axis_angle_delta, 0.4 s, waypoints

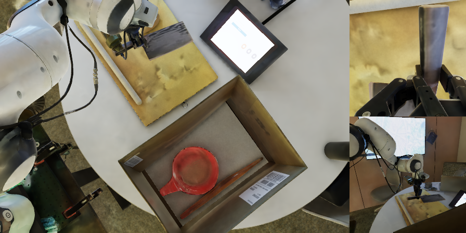R 657 308 124, -7 -8 -99, 6 99 -9, 29. Camera 555 -66 933, 11 7 -99, 85 -53 5

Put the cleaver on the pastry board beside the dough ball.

position: 0.4 0.8 -5.9; rotation: 0.19 0.00 0.98 6.9; gripper: 0.0
